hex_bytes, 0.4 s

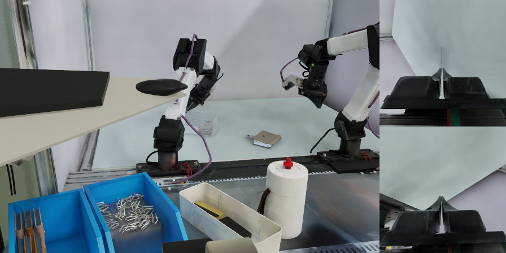R 497 410 1361, -1 92 38, 20 -37 91, 0. L -8 486 1543, -42 78 46, 77 58 -27, 1. Camera 534, 0 35 94, 100 0 0

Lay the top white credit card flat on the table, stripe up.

800800800800800800FFF8017E980080D7F77F9DC5
